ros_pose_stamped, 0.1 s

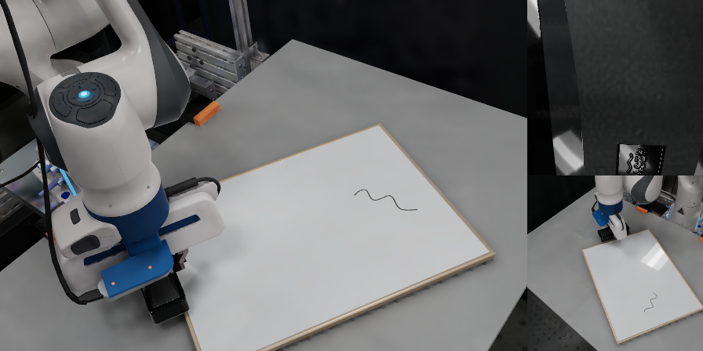R 345 -162 55, -1 -1 -100, -49 -87 1, 48. Camera 792 -398 664, -49 52 -70, 79 60 -12
pose: {position: {x: 0.3450, y: -0.1617, z: 0.0546}, orientation: {x: 0.967, y: -0.253, z: -0.003, w: 0.006}}
gripper: {position: 0.0484}

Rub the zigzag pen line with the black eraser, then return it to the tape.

pose: {position: {x: 0.3441, y: -0.1603, z: 0.0560}, orientation: {x: 0.967, y: -0.255, z: -0.003, w: 0.003}}
gripper: {position: 0.0361}
